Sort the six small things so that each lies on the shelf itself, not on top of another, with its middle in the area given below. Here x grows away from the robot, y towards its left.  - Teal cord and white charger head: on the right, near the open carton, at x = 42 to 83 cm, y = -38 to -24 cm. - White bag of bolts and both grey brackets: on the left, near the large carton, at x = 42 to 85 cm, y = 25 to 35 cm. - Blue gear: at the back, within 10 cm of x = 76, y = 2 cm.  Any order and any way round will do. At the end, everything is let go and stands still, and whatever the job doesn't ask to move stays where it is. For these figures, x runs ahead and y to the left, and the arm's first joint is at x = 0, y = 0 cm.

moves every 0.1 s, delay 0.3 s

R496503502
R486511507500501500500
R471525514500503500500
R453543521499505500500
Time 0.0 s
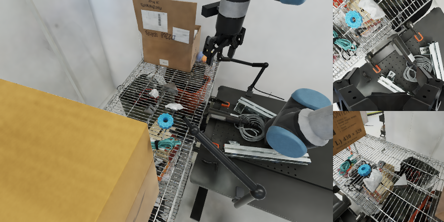C550 R549593389500600502587500550085

R436564525499506500500
R423586525499508500500
R416606520499509500500
R434588513499507499500
R435600505499508499500
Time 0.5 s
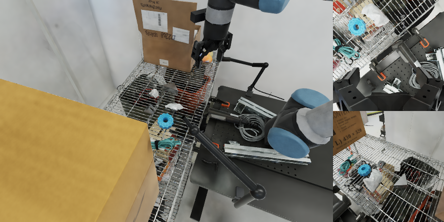C550 R541599393499600502588500548085

R438611497499508499500
R452591495499507499500
R454603488499507499500
R459609481499508499500
R464615475499508499500
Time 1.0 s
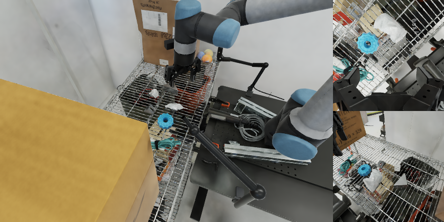C550 R516629397499600501592500540085

R470613472499508499500
R479600472499507499500
R487577476499505499500
R494552482499503500500
R498531488
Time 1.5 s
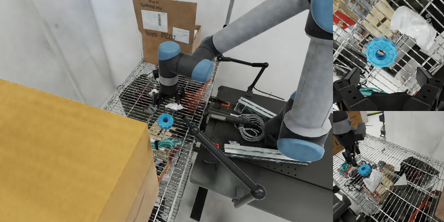C550 R504657393500600501594500533085

R501517492
R502510495
R503506497
R503504497
R502503498
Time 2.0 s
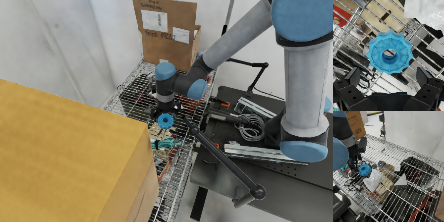C550 R501675388499600501596501529085

R502502498
hold
hold
hold
hold
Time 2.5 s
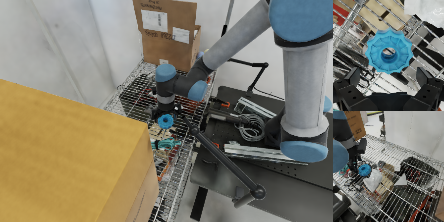C550 R501676387500600500596500529085

hold
R500502500500502500500
R500506500500503500500
R500509500500504500500
R500511499500505500500
R500515499500504500500
R500518500
R500520500
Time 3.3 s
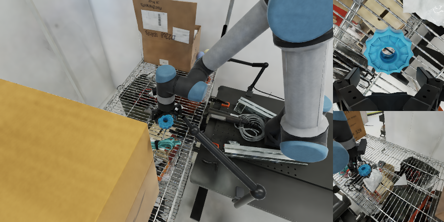C550 R502678387500600500596500527085

R500522500
R500523500
R500523500
R500518500500500500460
R500512500500500500460
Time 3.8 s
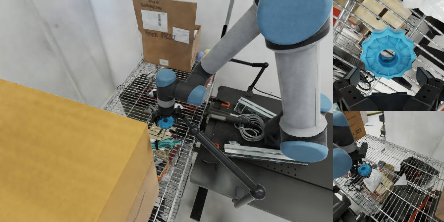C550 R502683387500600500597500524085

R500507500500500500460
R500504500500500500460
R500502500500500500460
R502499499500500500460
R502499499500500500460
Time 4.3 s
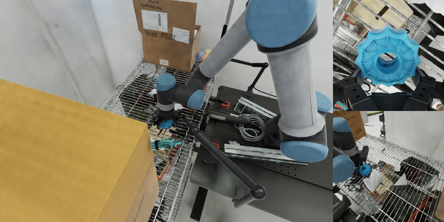C550 R502688387500600500597500524070

R502499499
R502499499
R502499499
R502499500
R502492499
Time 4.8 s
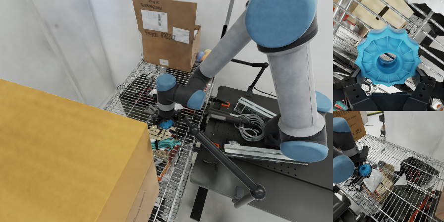C550 R501688387499600500597501524070

R502485499
R502472500
R501460500
R500450501
R499444501
R498441501
R498440501
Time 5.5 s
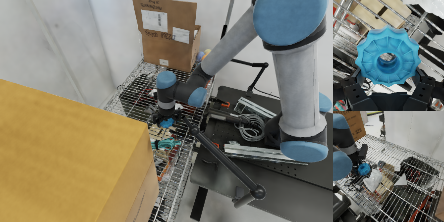C550 R502683387500600500597500524070

R498452501
R498465501
R498478501
R498486501
R498491502
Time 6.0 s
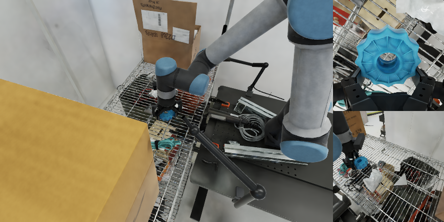C550 R502668386501600499597500524070

R498494501
R499496501
hold
hold
hold
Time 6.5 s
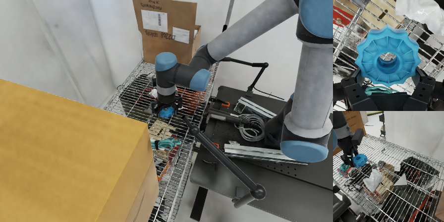C550 R502664387500600500597500524070

R500502500
R500502500
R500502500
R501502500
R501502500
R501502500
R501502500
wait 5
R497500502500499500490
R489501507500495500490
R477502514500489500490
R462503524500483500490
R448506533500476500490
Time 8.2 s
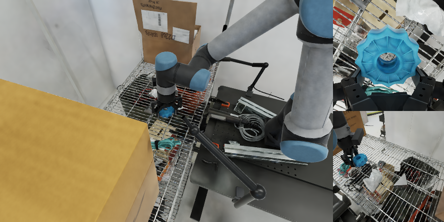C550 R502664387500600500597500524070

R436509542500470500490
R427513549500465500490
R421517554500461500490
R418521557500458500490
R419524558500457500490
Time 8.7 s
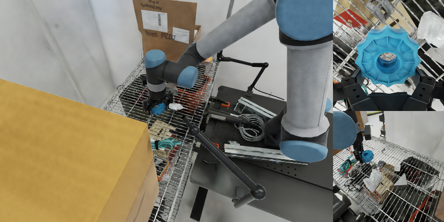C550 R490665394500600500591500542070

R423527556500457500490
R429529553500459500490
R436529548500462500490
R446527542500466500490
R456523535500472500490
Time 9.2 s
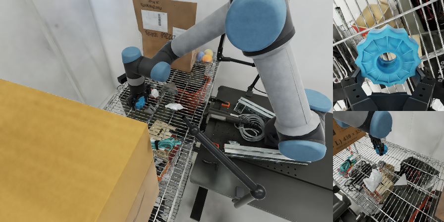C550 R468671408500600500568500573070

R468517526500479500490
R480511517500487500490
R488506510500492500490
R494503505500496500490
R496501503
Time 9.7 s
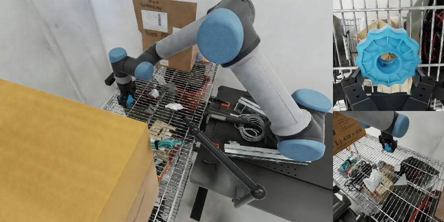C550 R451680421500600499536500593070

R498500501
hold
hold
hold
hold
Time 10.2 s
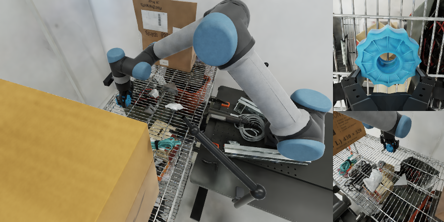C550 R449681423501600499532500595070

hold
R500506500
R500512500
R500512500
R500516500
R500518500
R500516500
R500513500501500500515
R501508499500500500515
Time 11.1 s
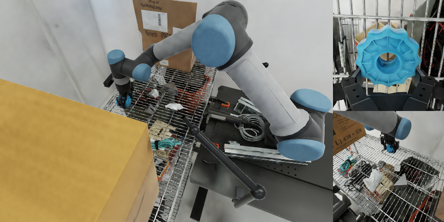C550 R448683423501600499532500595070

R501505499500500500515
R501503499500500500515
R501502499500500500511
R501502499
hold
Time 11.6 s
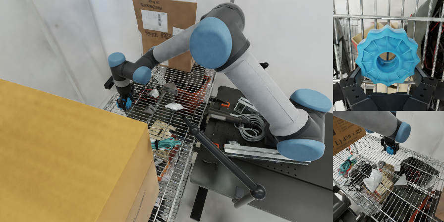C550 R448686423500600500532500595079

hold
hold
hold
hold
hold
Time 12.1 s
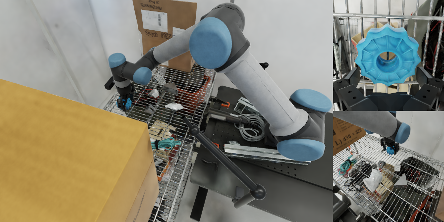C550 R448687423500600500532500595085

R500492500
R500485500
R500468500
R499451500
R498455501
R498463501
R497474501
R497483501
R497488501
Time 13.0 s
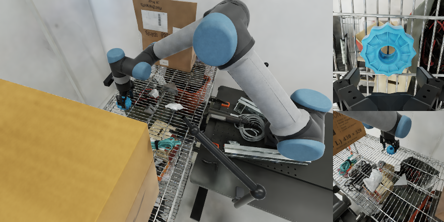C550 R449681422501600499532500595085

R497490501
R498492501
R498494501
R499497501
hold
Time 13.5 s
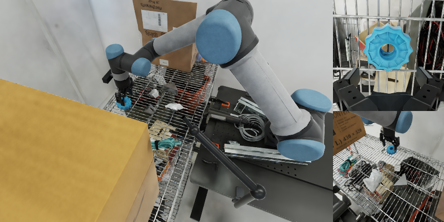C550 R449676423501600499532500595085

hold
hold
R501502500
R501502500
hold
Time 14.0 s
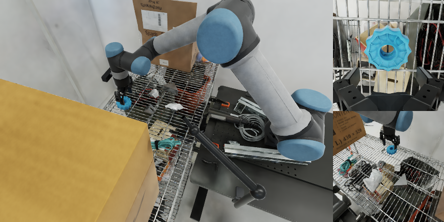C550 R448674423500600500532500595085

hold
R501502500
R501502500
R501502500
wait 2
R504501503500499500500
R514501511500495500500
R529501523500489500500
R546499535500483500500
R561497544500477500500
R573496548500473501500
R579496548500471501500
R579496544501472501500
R571496536501475501500
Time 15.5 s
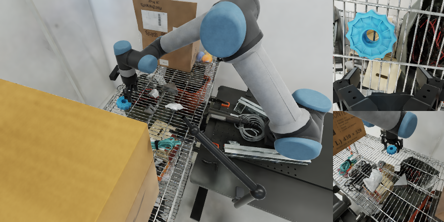C550 R456676429501600499522500598085

R555496526501480501500
R537496517501487500500
R522496510500492500500
R511496506500496500500
R505496504
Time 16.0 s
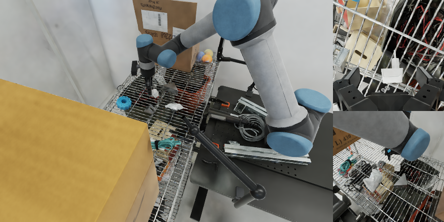C550 R479676442500600500492500600085

R502496503
R501496502
R500497501
R500497500
R499499500
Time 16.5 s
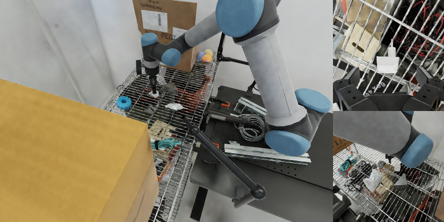C550 R483675444501600499487501599085

hold
hold
hold
R500504499500501500481
R501507499500503500481
R502510498500504500481
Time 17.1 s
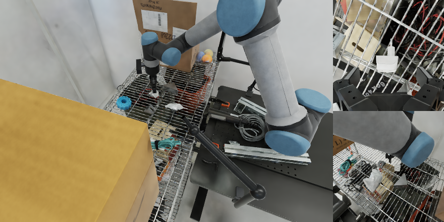C550 R483675445500600500487500599085

R503512498500504500482
R503518498500503500500
R502522498
R502520499
R502522499
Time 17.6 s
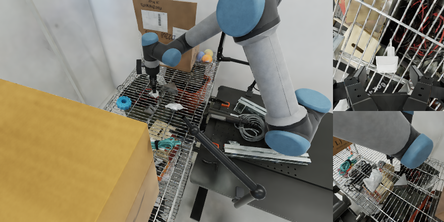C550 R484675445500600500489500599066

R502524499
R501521499
R501523499
R501524499
R502521499
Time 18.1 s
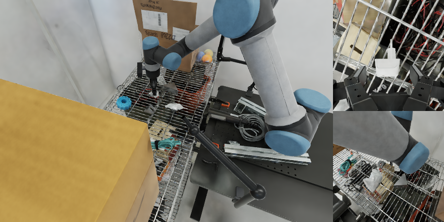C550 R484680444500600500491500600066

R502517499500500499460
R502512499500500499460
R502509499500500499460
R502507499
R502506498499500499460
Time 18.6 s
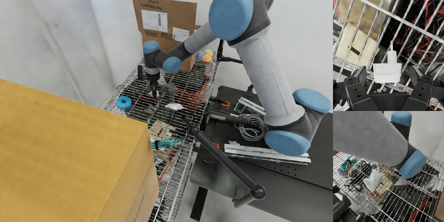C550 R484685445500600500491500600065

R501505498499500500463
R502504498499500499463
R502504498499500499463
R502504498
R502504498
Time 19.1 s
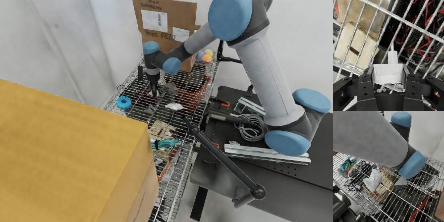C550 R484686445500600500491499600037

R502504498
R502505498
R502498498
R502490498
R502479501
R503468505
R504459515
R506454524
R505463522
R504473517
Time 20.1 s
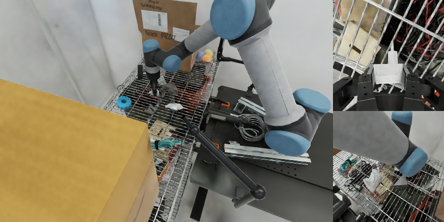C550 R484682445501600499491501600037

R502483511
R501489507
R500493504
R500494503
R499496502
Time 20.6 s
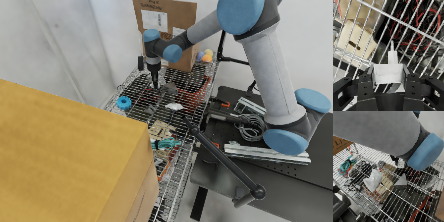C550 R486673449501600499491501600037

R499497502
hold
hold
hold
hold
